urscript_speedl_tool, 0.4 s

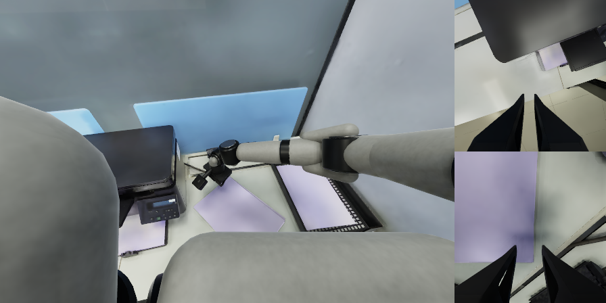R -39 585 384, 1 100 -1, -72 1 69, 37. L -510 304 125, 3 97 25, 99 1 -15, 14. Base. Camera 637, 0 72 69, 100 0 0

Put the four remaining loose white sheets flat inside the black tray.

speedl(in_tool([0.001, 0.003, 0.021, -0.01, 0.00, 0.00]), a=5) # right
rq_move(147) # right
speedl(in_tool([0.000, 0.000, 0.000, 0.00, 0.00, 0.00]), a=5) # left
rq_move(215) # left
set_base([0.000, 0.000, 0.000])
